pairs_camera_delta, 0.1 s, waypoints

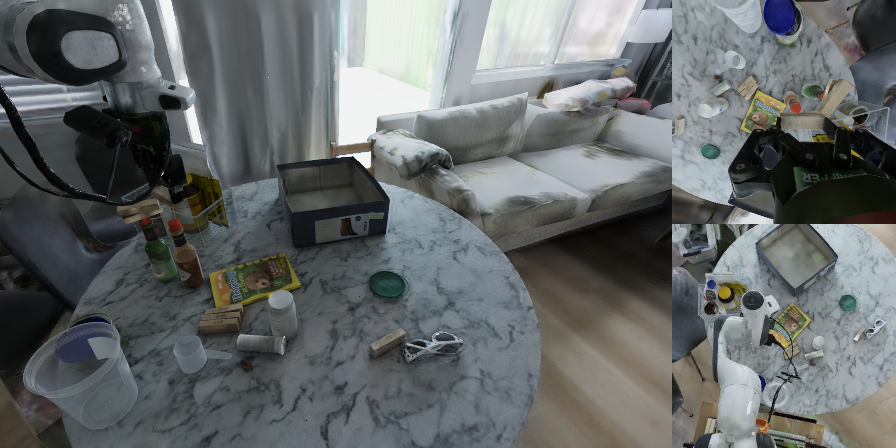R -336 -59 651, -4 82 57, -80 -37 47, 73. Camera 567, 0 -82 -57

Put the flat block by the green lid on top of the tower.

position x=-13 y=-13 z=+1 rotation rx=-0.2 ry=+2.1 rz=-1.1 grip=-40
